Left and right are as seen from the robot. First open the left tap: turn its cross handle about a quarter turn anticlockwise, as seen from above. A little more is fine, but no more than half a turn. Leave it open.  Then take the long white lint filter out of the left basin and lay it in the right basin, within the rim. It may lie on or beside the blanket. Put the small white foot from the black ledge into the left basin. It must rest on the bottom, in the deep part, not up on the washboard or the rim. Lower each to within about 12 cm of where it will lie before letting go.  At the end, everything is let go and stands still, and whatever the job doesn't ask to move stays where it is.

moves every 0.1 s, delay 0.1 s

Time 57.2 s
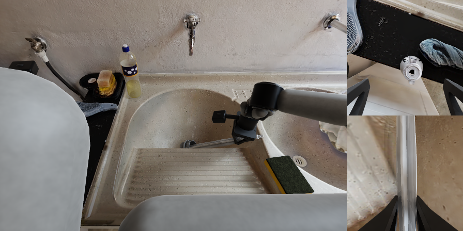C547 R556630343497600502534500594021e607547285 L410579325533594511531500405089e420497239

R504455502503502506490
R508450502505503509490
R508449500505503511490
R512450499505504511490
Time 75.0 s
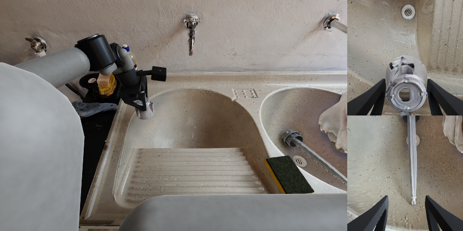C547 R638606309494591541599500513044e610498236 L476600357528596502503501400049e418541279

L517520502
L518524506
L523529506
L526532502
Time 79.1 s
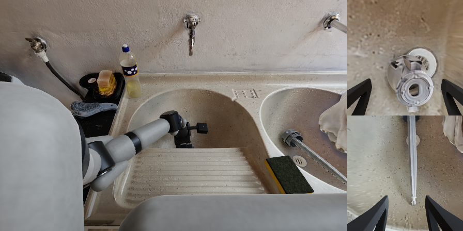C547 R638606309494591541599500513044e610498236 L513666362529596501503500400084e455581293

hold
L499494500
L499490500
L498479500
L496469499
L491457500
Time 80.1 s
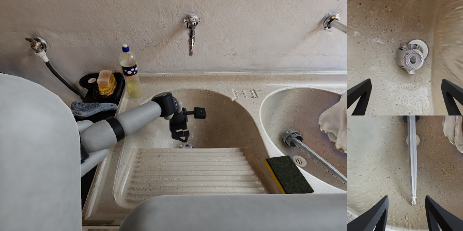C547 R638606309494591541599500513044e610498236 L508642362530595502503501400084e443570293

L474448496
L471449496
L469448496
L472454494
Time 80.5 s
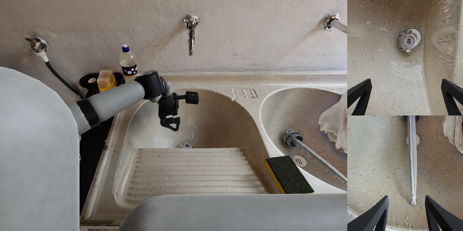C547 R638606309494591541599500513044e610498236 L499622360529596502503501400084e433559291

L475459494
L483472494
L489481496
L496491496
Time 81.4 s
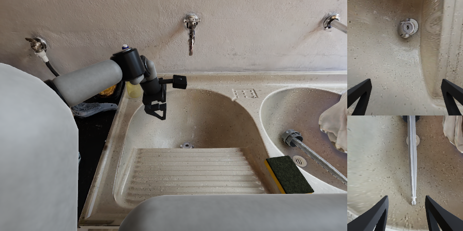C547 R638606309494591541599500513044e610498236 L490607359529596502503501400084e425548287

L501497498
L500498499
hold
hold
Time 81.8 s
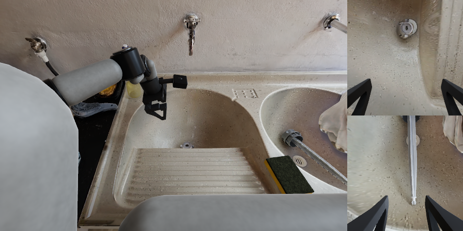C547 R638606309494591541599500513044e610498236 L490607359529596502503501400084e425548287

hold
hold
hold
hold
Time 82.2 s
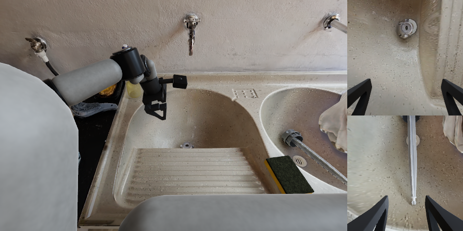C547 R638606309494591541599500513044e610498236 L490607359529596501503501400084e425548287

hold
hold
hold
hold
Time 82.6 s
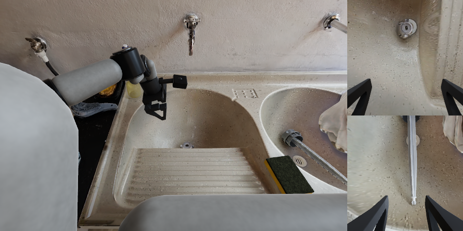C547 R638606309494591541599500513044e610498236 L490607358529596501503501400084e425548287

hold
hold
hold
hold
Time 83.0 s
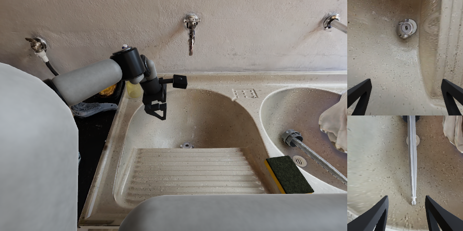C547 R638606309494591541599500513044e610498236 L490607358529596501503501400084e425548287

done
